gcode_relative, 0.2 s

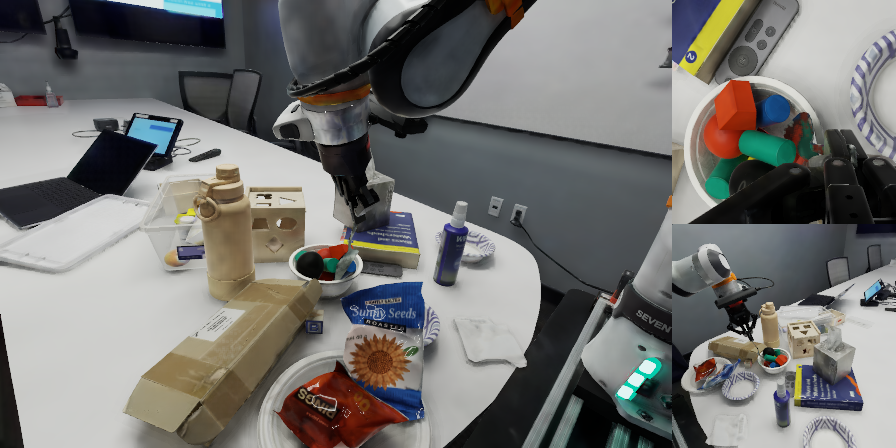R 414 157 206, 6 -42 -91, -94 28 -20, 3. Camera 69 566 444, 63 -64 -43, -69 -72 6

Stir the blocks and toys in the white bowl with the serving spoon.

G91 G1 X21.0 Y-4.2 Z8.1 A2.5 B7.6 C0.0 S0.1
